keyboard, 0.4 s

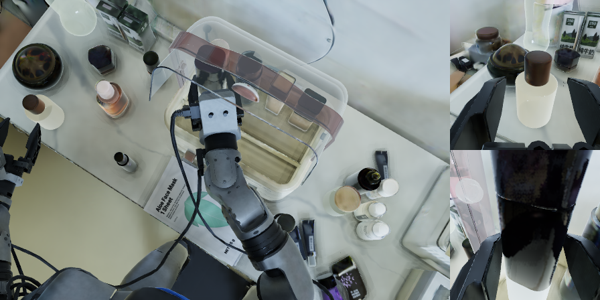R -21 658 253, -13 16 98, 99 0 14, 47. L -367 760 203, 18 15 97, 98 -1 -18, 52. Camera 863, 0 98 21, 100 0 0

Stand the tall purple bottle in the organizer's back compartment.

R> x10
